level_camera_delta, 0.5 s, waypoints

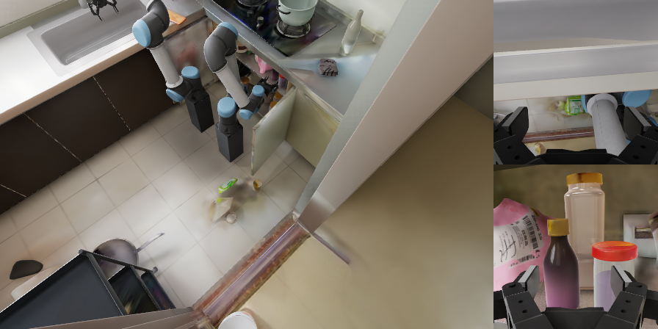R 180 1384 1350, 48 0 88, 88 4 -48, 66. L -780 990 1447, 34 89 -31, 77 -8 63, 85. Camera 1486, 0 89 45, 100 0 0

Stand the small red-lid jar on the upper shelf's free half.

R470438468492481490501 L500500500
